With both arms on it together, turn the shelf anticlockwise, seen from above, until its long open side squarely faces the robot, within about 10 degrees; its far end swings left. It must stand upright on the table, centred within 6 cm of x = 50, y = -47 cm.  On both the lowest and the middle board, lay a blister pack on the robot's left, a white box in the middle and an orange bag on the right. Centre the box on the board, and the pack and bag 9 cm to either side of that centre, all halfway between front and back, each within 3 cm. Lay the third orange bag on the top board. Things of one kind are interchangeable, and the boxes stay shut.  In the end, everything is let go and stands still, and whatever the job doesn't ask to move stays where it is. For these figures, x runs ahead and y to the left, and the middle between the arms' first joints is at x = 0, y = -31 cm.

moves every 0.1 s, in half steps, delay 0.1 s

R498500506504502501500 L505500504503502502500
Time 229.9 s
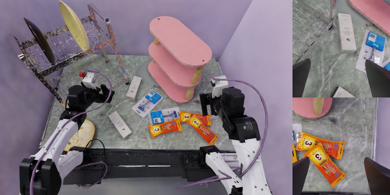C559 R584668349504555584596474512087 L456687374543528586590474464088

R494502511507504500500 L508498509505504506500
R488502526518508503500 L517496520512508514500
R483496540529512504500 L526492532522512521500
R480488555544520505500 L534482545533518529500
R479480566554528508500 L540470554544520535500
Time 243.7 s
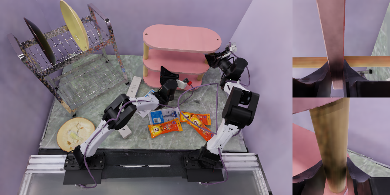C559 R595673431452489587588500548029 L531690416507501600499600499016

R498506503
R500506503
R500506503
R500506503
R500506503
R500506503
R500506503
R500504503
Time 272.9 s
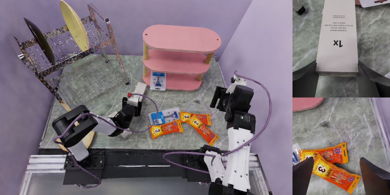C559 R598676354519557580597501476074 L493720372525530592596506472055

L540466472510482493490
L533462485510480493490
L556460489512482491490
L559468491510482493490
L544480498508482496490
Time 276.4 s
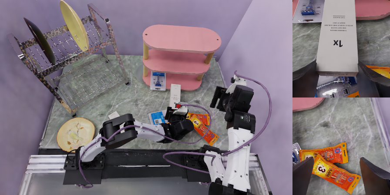C559 R598676354519557580597501476074 L548712362508516598600504491055

L499494502
hold
hold
hold
hold
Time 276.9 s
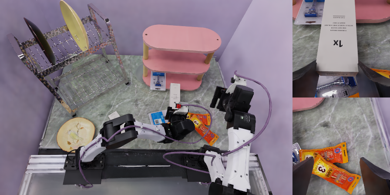C559 R598676354519557580597501476074 L547711362506515599600503494055

L501502508
L501502516
L504502538
L510502557
L512502586
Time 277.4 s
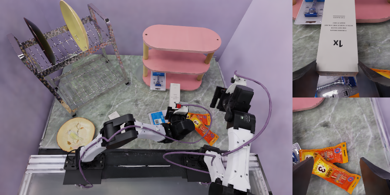C559 R598676354519557580597501476074 L547711363505515599600504494055

L514500599
L515496578
L520492574500506497490
L524490575500508497490
L527488562500510497490
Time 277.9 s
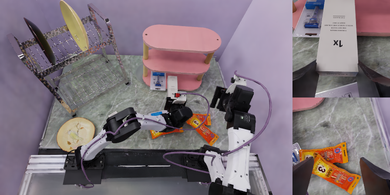C559 R598676354519557580597501476074 L547713379501516599600504498055

L518494573500510500490
L510498582500508503490
L515496568502508501490
L514498575502510501490
L515498578502510501490
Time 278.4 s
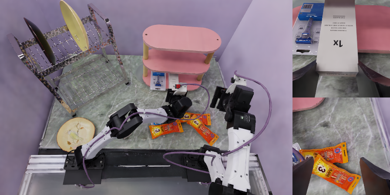C559 R598676354519557580597501476074 L549713392501515599600503498055

L518494563501512498490
L516504566500512500490
L511516566499512502490
L516512552499512502490
L514526545496510502490
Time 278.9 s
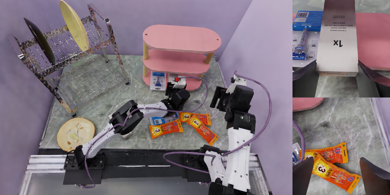C559 R598676354519557580597501476074 L550714404502515599600502497055

L511528536493510502490
L514522528494510501490
L513522522493510500490
L510520520494508498490
L510516517494508495490
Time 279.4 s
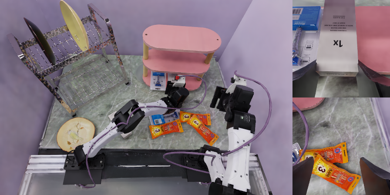C559 R598676354519557580597501476074 L550721408503519598600506496055

L509512514495508494490
L509510514498506493490
L509508514499506492490
L511508516499506492490
L509504514499506492490
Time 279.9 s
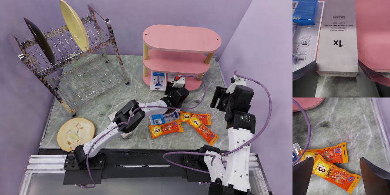C559 R598676354519557580597501476074 L550725409503522597600507495055

L508504513500506493490
L506506512499506494490
L507506510499506494490
L506506512499506494490
L507504510499506494490
L506506512499506494490
L507506510501506496490
L507506510500506497490
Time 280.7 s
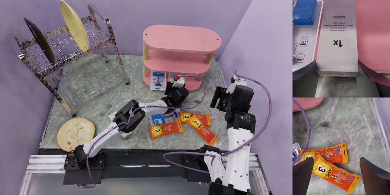C559 R598676354519557580597501476074 L551725410504522597600505495055

L504504508
L502504504
L502504501
L501504498
L500504497
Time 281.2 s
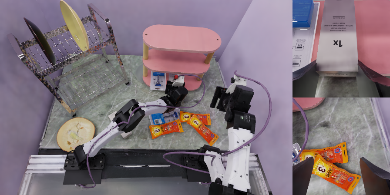C559 R598676354519557580597501476074 L552725411507522597600503492055

L500504497
L500504497
L500504497
L500504497
L498504499
L498504499
L500504497
L500504497500500500523
L500504497500500500523
L498502499499500502520
hold
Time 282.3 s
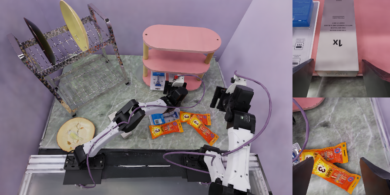C559 R598676354519557580597501476074 L552726411507522597600503492076

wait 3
L500490497
L500482497
L498466496
L499446494
L499434487
L498420479
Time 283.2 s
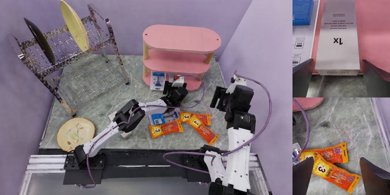C559 R598676354519557580597501476074 L551727411506524597600504492077

L496420452
L495422426504498495500
L483426408502498494500
L476426408500496490500
L469428425501494486500
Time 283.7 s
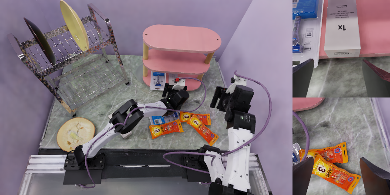C559 R598676354519557580597501476074 L549723400507527596599510490077

L451418449500490483500
L431418462496488485500
L418422467491488488500
R496502499 L412422468488488489500
R490502500502498501500 L409426472487488491500
